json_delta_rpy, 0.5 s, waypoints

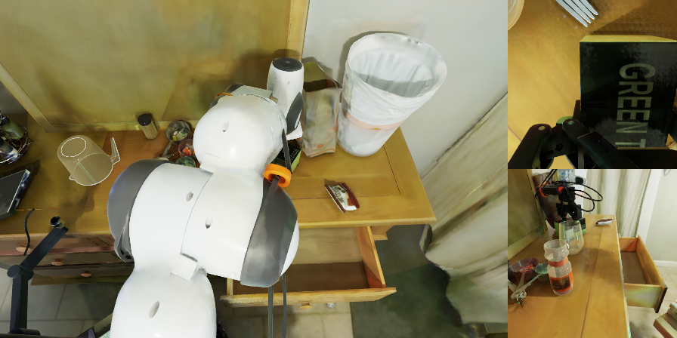R 536 387 51, -1 -1 -100, 92 40 -1, 75. Camera 167 -7 820, 30 43 -85, 81 -58 -1

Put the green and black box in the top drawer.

{"arm": {"position": {"x": -3.4, "y": -1.6, "z": 1.1}, "rotation": {"roll": 0.5, "pitch": -0.2, "yaw": 0.0}, "grip": 0.78}}
